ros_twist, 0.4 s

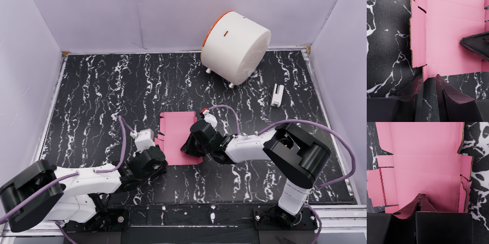R 256 18 19, 54 47 -69, 0 -83 -56, 0. L 194 99 25, 70 -26 -66, 2 -92 38, 20. Camera -183 21 946, 51 0 -86, -1 -100 0

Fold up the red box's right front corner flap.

right_twist: {linear: {x: -0.001, y: -0.001, z: 0.000}, angular: {x: 0.00, y: 0.00, z: 0.00}}
right_gripper: {position: 0.000}
left_twist: {linear: {x: 0.000, y: -0.010, z: 0.001}, angular: {x: 0.41, y: 0.01, z: 0.00}}
left_gripper: {position: 0.019}
